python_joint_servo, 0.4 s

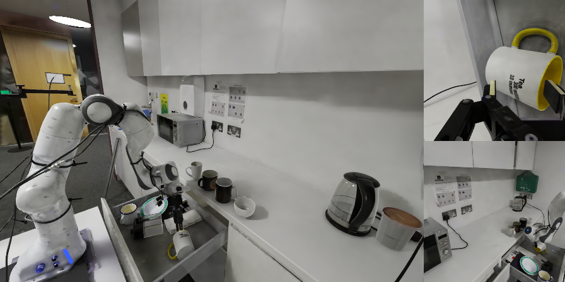R joints -9 23 -2 -135 -62 131 60, 417 -215 -101, -22 -65 -73, 21 70 -69, 62. Camera 74 -788 571, 64 70 -31, 74 -67 4
arm.servo_j([-0.151, 0.401, -0.041, -2.349, -1.084, 2.288, 1.052])
arm.gripper.move(0.062)

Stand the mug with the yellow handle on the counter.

arm.servo_j([-0.157, 0.464, -0.069, -2.310, -1.119, 2.309, 1.087])
arm.gripper.move(0.050)
